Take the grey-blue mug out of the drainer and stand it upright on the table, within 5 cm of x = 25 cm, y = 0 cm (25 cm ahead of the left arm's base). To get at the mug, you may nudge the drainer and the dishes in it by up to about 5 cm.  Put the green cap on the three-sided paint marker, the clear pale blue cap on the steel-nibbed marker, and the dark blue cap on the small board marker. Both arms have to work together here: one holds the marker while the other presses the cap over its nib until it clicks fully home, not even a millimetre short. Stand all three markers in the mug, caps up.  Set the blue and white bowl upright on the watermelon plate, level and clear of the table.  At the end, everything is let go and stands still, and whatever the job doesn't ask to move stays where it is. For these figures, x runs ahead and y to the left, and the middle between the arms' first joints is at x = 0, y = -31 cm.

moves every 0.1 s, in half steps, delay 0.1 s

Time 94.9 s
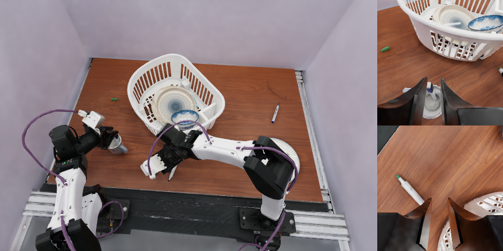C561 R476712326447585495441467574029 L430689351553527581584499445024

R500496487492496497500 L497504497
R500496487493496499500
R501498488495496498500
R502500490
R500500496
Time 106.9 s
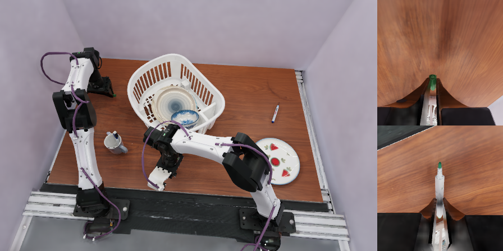C561 R484716322490598481408498539012 L408716410494599508498492600011

L501496502
L501496502
R492490502495512509490 L510482489508514498490
R485482500490524516490 L521468475514526498490
R478476501487534524490 L531452462523538496490
R476472500484540527490 L536416473540544497490
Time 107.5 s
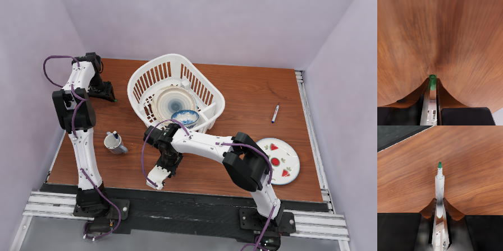C561 R483716323484596479413496549012 L411720401498600505508495600011

R474468496483542530490 L536394488554546497490
R473462495482542532490 L539398493556548497490
R469458494483544534490 L539414493554548497490
R467458495482544537490 L542428490551548496490
R465460496482544537490 L543436483551548496490
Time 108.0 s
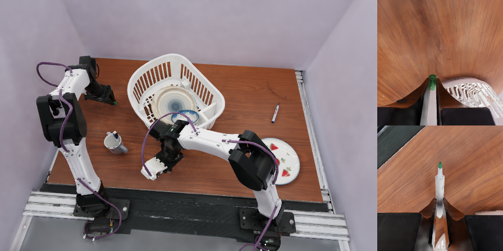C561 R480713323464590476430491571012 L416709393505596527532473591011

R464460499482544537490 L544430482551548496490
R461458502482544537490 L544424485556548497490
R460456503482544537490 L544422486556548497490
R460454505483544539490 L544426482555548495490
R459452506483544539490 L543428478553548496490
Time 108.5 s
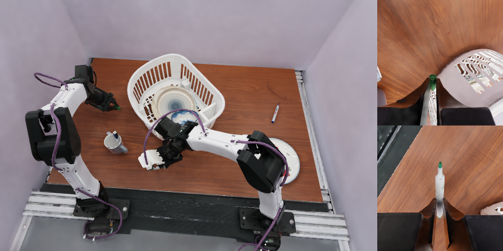C561 R476711323445581479453491588012 L423702384517588545551453572011

R459450508483544539490 L544430476553548496490
R457448511485544540490 L542430472553548496490
R457446511483542541490 L544432471555548495490
R457444511483542541490 L543432469555548495490
R457442513484542542490 L545434468555548495490
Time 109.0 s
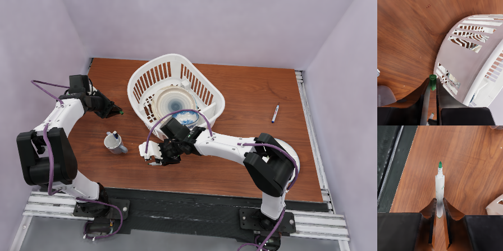C561 R472709324431571486477496597012 L429696376531577556563439548011

R458440515484544542490 L546434466555548495490
R458438515486544542490 L548434465555548495490
R457434517487544543490 L549436462555548495490
R458434519489544543490 L551436462555548495490
R461436520489544543490 L552436459555548495490
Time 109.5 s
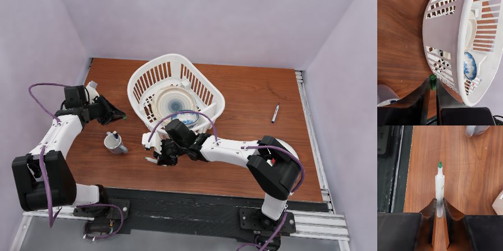C561 R468706325419558498503508600012 L436690367548561563569429516011

R461434520489546543490 L551438457555548495490
R461434520489546544490 L552438454557548494490
R460430518491546544490 L551440453556548492490
R460426518492546545490 L553440452554548493490
R463424519492546545490 L552440450554548493490
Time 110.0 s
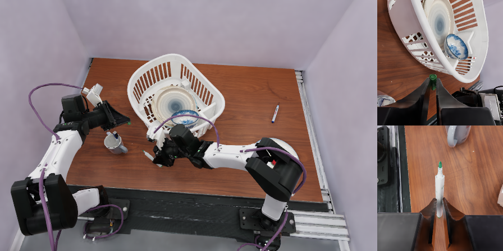C561 R464703327412545515529524593012 L444683357566542562566428479011

R465424520490546546490 L551442448555548495490
R473432517496536539490 L542454461544538495490
R475434518497534537490 L540456462540536495490
R479440516498532534490 L539460465538534496490
R482446515497530532490 L539464460536534497490
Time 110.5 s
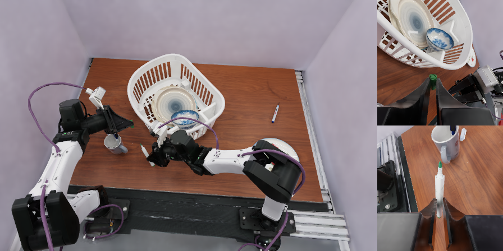C561 R461698328411534530541536584012 L449677351577529557559433455011

R487454510501524526490 L533468467531528497490
R489460509500522524490 L529468471527526496490
R491464509501520522490 L528472474525524497490
R490466507501518522490 L527474472523524498490
R492470506502518519490 L529476471523524498490
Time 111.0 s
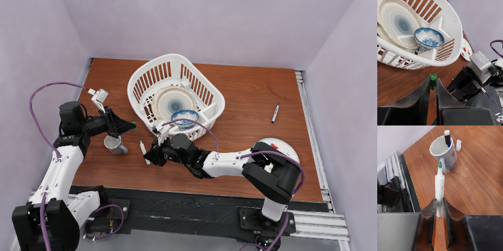C561 R459695329412528537546543578012 L452674348582523552554437443011

R492472506502518519490 L525476473523522498490
R494476505501518517490 L525478473523522496490
R494478505501516517490 L523480474521520497490
R496482506502512514490 L520482477519518498490
R498484505505510511490 L517482484516516497490
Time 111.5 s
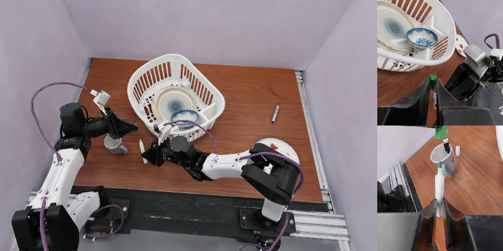C561 R458694330413525542549547573012 L455673346585520548550441437011

R499486503507508510490 L513486485513514499490
R499486503506506508490 L512488488511512499490
R498486501506504508490 L512490488510510498490
R498486501506504508490 L512490488508510498490
R499486503505502506490 L510490489508508498490
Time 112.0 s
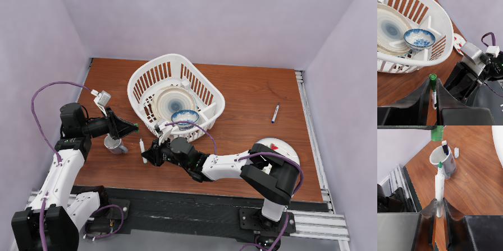C561 R458693330413522545550547573012 L455672345587518546547443433011

R498490501504502505490 L507490492506506499490
R499494503 L503494497
hold
hold
R501504497
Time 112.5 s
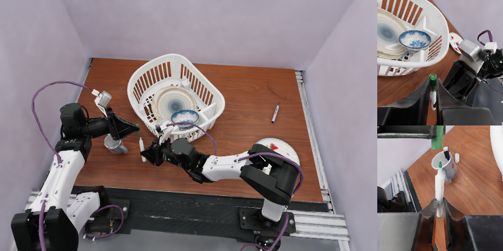C561 R458691330413520546549547573012 L456671344588516544545444430011

R502504499
R502504499
R499504498
hold
hold
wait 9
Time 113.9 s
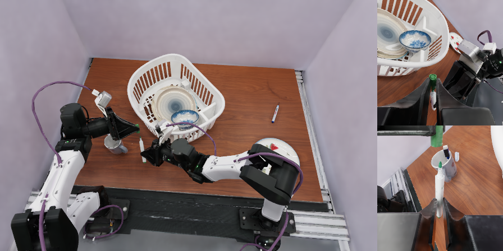C561 R458692330413521546549547573012 L456671344588516544545444430011

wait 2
R497498503 L500502500
R495498504 L500506500
R494496505 L500508500
R492494506 L500510500
R492488506 L500508500
R490486507 L500506500
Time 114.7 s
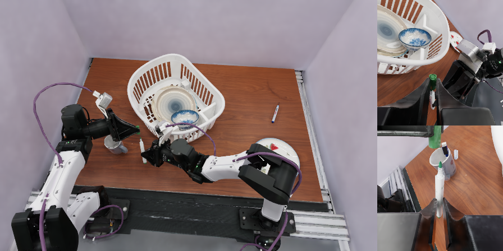C561 R458694330414522545550547573012 L456673343588517544545443432011

R490482507 L500504500
R490480507 L499502498
R492480506
R492480506 L500496500
R492482506 L499492503506500499490
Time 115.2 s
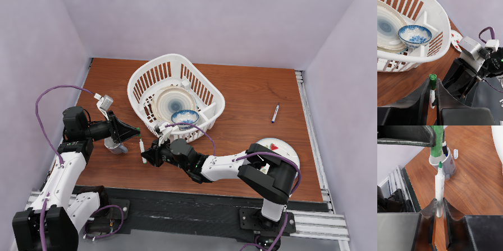C561 R457693330414521545550547573012 L456675342588517544545442432011

R495488504 L499492503506500499490
R498494501 L499492503
L501492502
L500492500
L500494500
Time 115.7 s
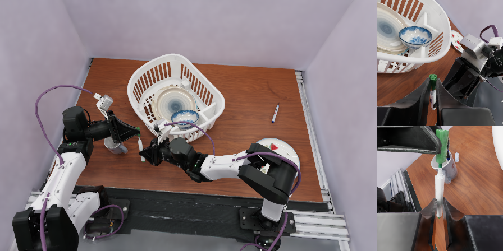C561 R457692331413521545549547573012 L456675343588516544545444431011

L499496498
hold
hold
hold
hold
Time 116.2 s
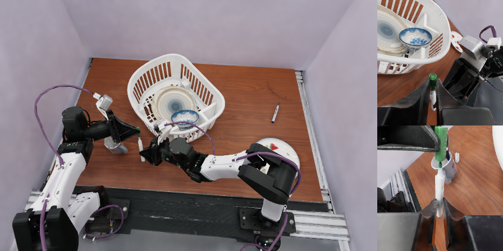C561 R457692331413521545549547573012 L456674343588516544545444430011

hold
hold
R502500499
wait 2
L501504497
L501506497498500501490
L501508497
L501506497498498501490
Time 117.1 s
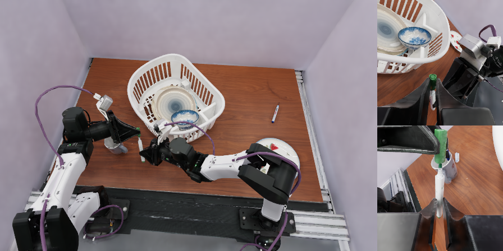C561 R457692331413520545549547573012 L457675342588516544545444431011

L501508497
L499508498496498502490
L499508498
L499510498
L499510498
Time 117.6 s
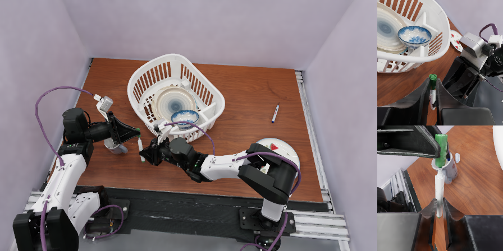C561 R457692331413520545549547573012 L457675342588516544545443431011

L500508500
L500506500
L498506501
L498506501
L498504501
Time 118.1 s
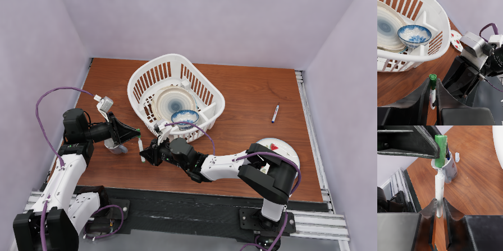C561 R457692331413520545549547573012 L457676342588517544545443431011

hold
hold
hold
hold
hold
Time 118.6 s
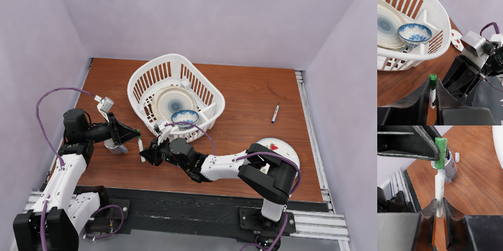C561 R457692331413520545549547573012 L456676341588517544545442432011

hold
L500502500
R498498501 L501506497
L500510496
L501514493
L502512490
L502512490
R497484508502502505490 L502514490497502499490
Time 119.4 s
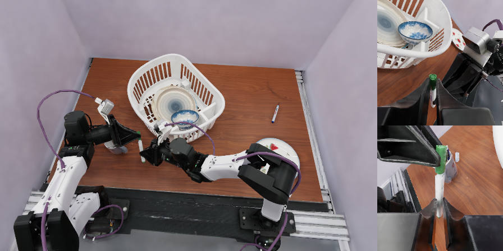C561 R457692330413521545549547573012 L456678340588518545546443432011

R496468515505504511490 L503516488494502496490
R494454520507506515490 L504518485489504496490
R493442523510506517490 L506520484487504495490
R491432524512508521490 L507520481485504496490
R491432524512508521490 L507520481485504496490
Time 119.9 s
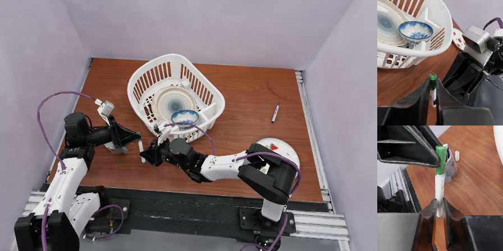C561 R457693330413521545550547573012 L456679340588518545546443432011

R490426526513508523490 L506522480482504495490
R491420528513508525490 L508524479482504495490
R490414531514510526490 L507524477480504496490
R490408531515510528490 L507526477480506494490
R489404534516510530490 L508528474478506495490
R490400535517512532490 L508528474478506495490
R490400535517512532490 L508528474478506495490
R490400535517512532490 L508528474478506495490
R490400535517512532490 L508528474478506495490
R490400535517512532490 L508528474478506495490
R490400535517512532490 L508528474478506495490
R489402534517510532490 L508526474478506495490
R491404533518510529490 L508526474480506494490
R491412528517508527490 L507526477480504494490
R492414526517508527490 L507526477480504494490
R493416523514506526490 L508530474476504496490
R494420520513504525490 L507532473473504495490
